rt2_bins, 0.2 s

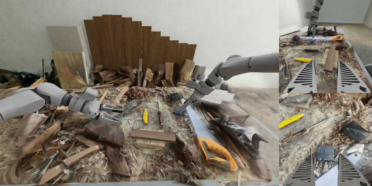R 509 -290 80, 25 33 -91, 80 -61 0, 80. L 311 127 177, 8 -87 -49, -100 -9 0, 73. Base. Camera -114 23 605, 83 0 -55, 0 -100 0

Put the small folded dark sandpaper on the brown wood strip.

0 130 132 116 128 128 126 80 128 128 128 128 128 128 97 128 128 128
